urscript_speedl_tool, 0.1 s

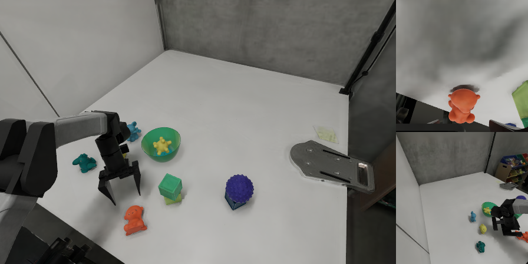R -242 593 296, 19 89 -42, 91 0 41, 74. Camera 668, -2 72 69, 100 3 0

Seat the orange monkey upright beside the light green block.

speedl(in_tool([0.004, 0.000, 0.047, 0.00, 0.00, 0.00]), a=5)
rq_move(0)
